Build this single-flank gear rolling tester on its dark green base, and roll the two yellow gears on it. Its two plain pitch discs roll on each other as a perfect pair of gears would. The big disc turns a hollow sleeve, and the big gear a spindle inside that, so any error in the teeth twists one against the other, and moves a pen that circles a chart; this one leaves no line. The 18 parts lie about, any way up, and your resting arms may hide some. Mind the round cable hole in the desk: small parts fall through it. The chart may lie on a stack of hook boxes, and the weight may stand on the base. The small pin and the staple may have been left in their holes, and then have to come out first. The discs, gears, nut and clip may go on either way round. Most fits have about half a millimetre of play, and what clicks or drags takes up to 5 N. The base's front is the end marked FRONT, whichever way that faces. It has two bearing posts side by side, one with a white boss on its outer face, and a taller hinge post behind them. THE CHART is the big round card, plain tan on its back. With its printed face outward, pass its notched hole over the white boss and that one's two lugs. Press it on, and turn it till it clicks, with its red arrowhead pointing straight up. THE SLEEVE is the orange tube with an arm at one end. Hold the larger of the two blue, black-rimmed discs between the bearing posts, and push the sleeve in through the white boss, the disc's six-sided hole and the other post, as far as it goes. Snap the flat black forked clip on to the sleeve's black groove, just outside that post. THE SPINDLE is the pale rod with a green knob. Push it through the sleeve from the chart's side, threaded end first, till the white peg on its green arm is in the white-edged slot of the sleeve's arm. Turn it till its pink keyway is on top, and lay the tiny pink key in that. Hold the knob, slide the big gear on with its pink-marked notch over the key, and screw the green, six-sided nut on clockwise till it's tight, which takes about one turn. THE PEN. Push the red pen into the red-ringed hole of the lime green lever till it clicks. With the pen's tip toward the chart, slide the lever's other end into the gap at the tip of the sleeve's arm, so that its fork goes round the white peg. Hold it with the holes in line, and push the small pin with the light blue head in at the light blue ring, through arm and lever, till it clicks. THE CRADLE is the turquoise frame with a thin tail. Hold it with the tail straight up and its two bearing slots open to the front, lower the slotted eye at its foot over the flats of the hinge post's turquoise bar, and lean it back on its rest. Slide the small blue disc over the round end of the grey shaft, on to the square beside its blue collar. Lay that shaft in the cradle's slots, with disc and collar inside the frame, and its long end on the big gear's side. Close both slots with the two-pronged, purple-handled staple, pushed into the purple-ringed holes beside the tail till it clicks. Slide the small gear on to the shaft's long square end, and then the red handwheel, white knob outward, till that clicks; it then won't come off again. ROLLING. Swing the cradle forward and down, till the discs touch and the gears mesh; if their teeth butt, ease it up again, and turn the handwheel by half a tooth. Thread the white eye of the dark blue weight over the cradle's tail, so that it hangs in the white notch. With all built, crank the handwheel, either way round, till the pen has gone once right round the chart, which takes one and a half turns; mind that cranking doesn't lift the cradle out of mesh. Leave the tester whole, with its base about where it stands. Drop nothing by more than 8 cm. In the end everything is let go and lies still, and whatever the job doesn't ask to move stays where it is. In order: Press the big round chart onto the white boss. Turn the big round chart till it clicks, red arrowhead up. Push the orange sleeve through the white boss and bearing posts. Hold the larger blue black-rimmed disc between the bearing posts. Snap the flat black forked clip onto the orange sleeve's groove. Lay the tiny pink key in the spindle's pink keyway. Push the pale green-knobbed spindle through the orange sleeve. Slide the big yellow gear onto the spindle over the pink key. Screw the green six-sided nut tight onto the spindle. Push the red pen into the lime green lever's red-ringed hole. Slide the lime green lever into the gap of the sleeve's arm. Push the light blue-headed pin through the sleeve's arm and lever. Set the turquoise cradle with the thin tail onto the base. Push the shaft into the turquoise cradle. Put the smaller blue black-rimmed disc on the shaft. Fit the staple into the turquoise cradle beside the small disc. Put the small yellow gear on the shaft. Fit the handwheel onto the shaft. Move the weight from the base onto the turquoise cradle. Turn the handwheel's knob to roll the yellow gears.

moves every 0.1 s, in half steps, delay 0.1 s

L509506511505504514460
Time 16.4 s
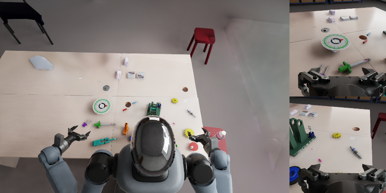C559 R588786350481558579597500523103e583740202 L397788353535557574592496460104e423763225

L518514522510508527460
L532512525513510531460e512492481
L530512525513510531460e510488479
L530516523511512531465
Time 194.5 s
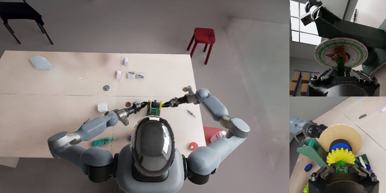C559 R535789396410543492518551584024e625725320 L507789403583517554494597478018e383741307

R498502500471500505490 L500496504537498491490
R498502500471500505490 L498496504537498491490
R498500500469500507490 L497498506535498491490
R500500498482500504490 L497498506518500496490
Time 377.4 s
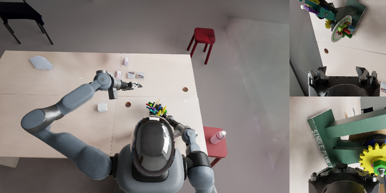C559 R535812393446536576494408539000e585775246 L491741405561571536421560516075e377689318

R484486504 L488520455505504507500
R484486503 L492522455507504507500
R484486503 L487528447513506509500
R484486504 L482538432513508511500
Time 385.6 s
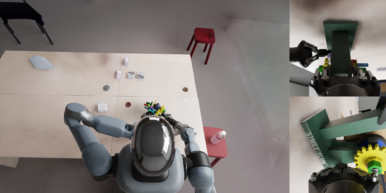C559 R532808395445534576494408538000e584776248 L516784378537561570411502546053e402719344

R495498508 L496502502500494500490
R495498510 L496502502500492500490
R493500511 L494502501498492502490
R493502509 L494502503498492502490
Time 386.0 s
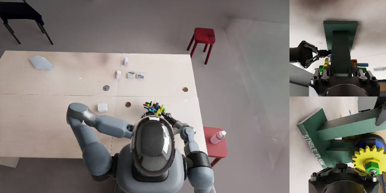C559 R531807396445534576494407537000e584777249 L516784379534561572409502542053e404720345

R495504506 L496502502
R498504502 L496502500
R498504502 L496502500
R498504502 L496502500
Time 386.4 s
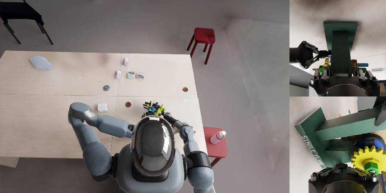C559 R531807397445534576495407537000e583777250 L516784379532562572408501539053e406721346

R498504500 L496502500
R498504500 L496502500
R498504500 L496502500
R498504500
R498504500
R500506500
R500506500
R498504500
R498504500
R498506504 L498502502500496500490
R495506508 L500502504500492500490
R495506510 L500502504500492500490
R497508510 L502502504500492500490
R497508510 L501500506500492500490
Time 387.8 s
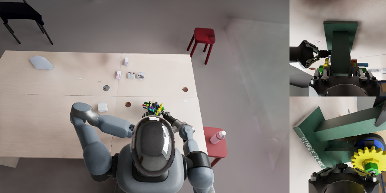C559 R530807399445534576495407537000e583778252 L516784380528561574406502534053e408722347

R497508510 L503500506500490500490
R495508510 L503502508500490500490e529496517
R497508510 L503500508500492500490e527492517
R495508508e485506509 L503500510500492500490
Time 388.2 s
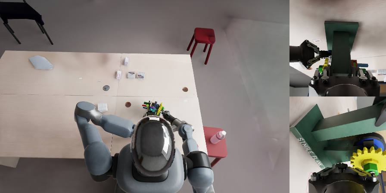C559 R529807401445533577495407537000e582779254 L516784380523562575404502528053e413723349

R495508506e485506507 L503500512502490500490
R495510506 L503500514502490500490
R495512506 L503500514502490498490e552418545
R500514502 L505498514502496502490
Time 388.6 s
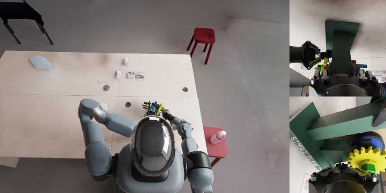C559 R528806404445533577495407536001e580780256 L516785381518562576402502522053e419720353

R504516496 L505498514
R509514493 L505498511
R513514491 L507500509504500502490e529464515
R515514491 L507500509e533460517
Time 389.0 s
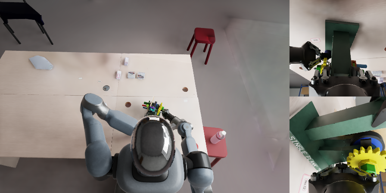C559 R528806404445533577495407536001e580780257 L516785381516563576402501520053e424713357

R515516493 L507498511
R513514495 L507498509
R513514495 L507498509
R512514497 L505498509
R512514497 L505498509
R510514497 L507498509
R510512497 L507498509
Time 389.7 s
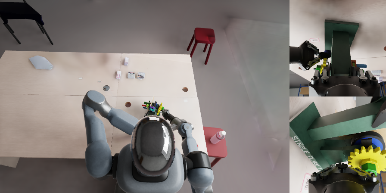C559 R528807403444533576495407536001e580780256 L516785381515562577402500520053e427708358

R508508499 L505498509
R506504501 L505498509
L507498509
L507498509
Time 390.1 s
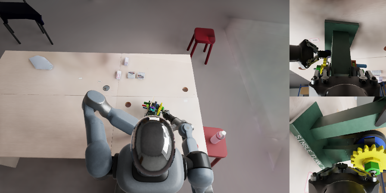C559 R529808403445534576495407537001e581779255 L516785381515562577402500520053e426708358

L505498509
L507498509
R511496485 L504500504502506498490
R523490470 L500500500502512498490
R528486454502498498500 L502500500502510500527
R529482448502496496500 L502500500500504502528
R520486438505488488540 L499490492500510500524e488470499
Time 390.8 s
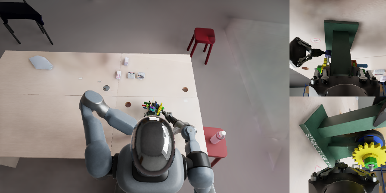C559 R534807396445535576493408537001e584776249 L516785381519562576403500525063e423707357

R510488431508482481540 L499480484502520498509e470458493
R505492448507486485540 L497482484502516500500
R501492448508484483540e559460473 L492486475502520500500
R502494436510478477540e575446473 L489482467502526500500
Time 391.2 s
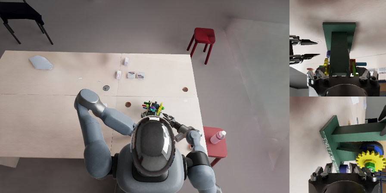C559 R538806384442538572479408532048e592770241 L515783378527562574406500534079e418701356

R499496450505482484528 L486490473500518500500
R497496447505482484513 L482478474499520494500
R506494438510478477500 L467468471497526490500e389448423
R504494456505484484500e559446489 L472476481499516494500
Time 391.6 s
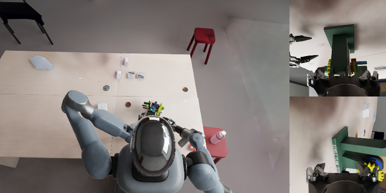C559 R539806374439543566464410524081e603762237 L512781374538561569412502547079e407696350

R503492464505488488500e560446500 L477466492497508490500
R504494456507484485500 L470448499494508481500
R505500450506482482500 L459442506494506479500
R510494457506482482500e550438499 L465438511496506480500
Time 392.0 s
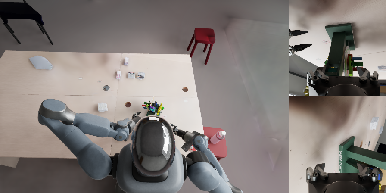C559 R541806364437549561448416514081e615749234 L504772371551559562417514555079e385688329

R512494455508482483500e558428503 L466436515496506480500
R514496457508482483500 L470436517496506480500e440522370
R514498455506482482500 L473438530494508479500e458530390
R520494456508480481500 L476436540494512477500
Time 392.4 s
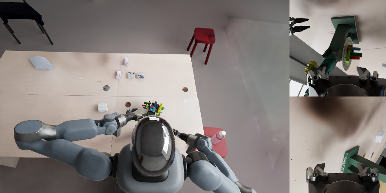C559 R545806355437555555436423503081e624737234 L498760373563554556424529558079e370689303

R516494461506482482500e541428510 L476444544498508482500
R522496458508480481500e541418514 L478450546500512480500
R529496448510476475500 L484446547498522476500
R539500445509474473500 L480468542499510488500
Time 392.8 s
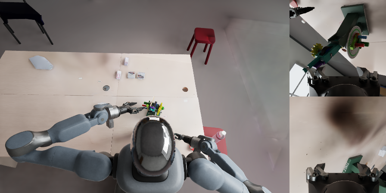C559 R551806347439562550425435488081e631723235 L495749379577544545437544564079e367692292

R539494451508474475500 L485490527
R548496456509474473500
R550496456509476473500e500442480 L504498498
R556496461508476475500e496446480 L504498498
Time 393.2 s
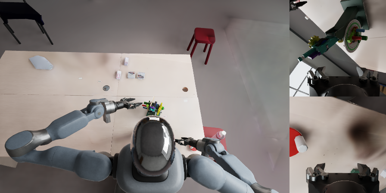C559 R560806338443570544418451471081e633711232 L493746383579542545439546565079e367692292

R556498461508474475500
R561498468509476473500
R563498470508478475500
R536496483505486486500
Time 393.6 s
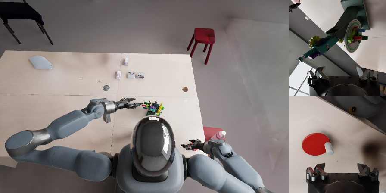C559 R575806330452579538417473451081e631701226 L493746383579542544440545565079e367692292

R536498485505488486500
R544498482508484483500
R544498482505486484500
R523500488503492492500
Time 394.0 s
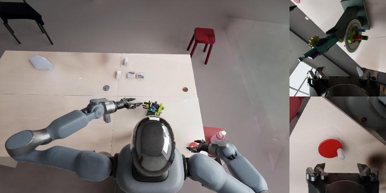C559 R583805327457583537421486441081e629697223 L493746383579542544440545566079e367692292

R519500492503494492500
R521500490503492492500
R521498492503492492500
R519500492501494494500
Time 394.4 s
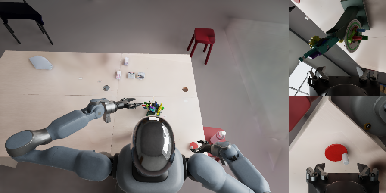C559 R588805325461584537424492436081e628694222 L493746383579542544440545566079e367692292

R513500491500496496500
R513500493500496496500
R511500493500496496500
R511500495502498496500
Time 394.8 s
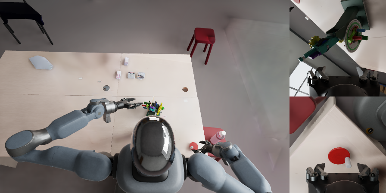C559 R591805324463586536426496433081e627693221 L493746383579542544440545566079e367692292

R509500495502498496500
R507500495
Re504488504
Re503488506
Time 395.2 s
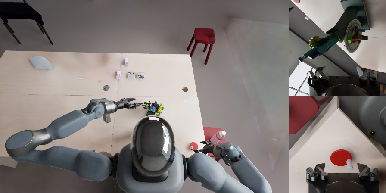C559 R593805324464586537427499432081e627692220 L493746383579542544440545566079e367692292

hold
hold
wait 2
R496516504498498500500
R493530505496496498500
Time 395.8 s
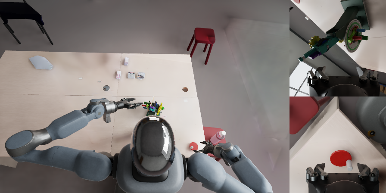C559 R593805323464586536427498432081e627691221 L493746383579542544440545566079e367692292

R493532505496496498500
R494524503
R496520504
R496518504
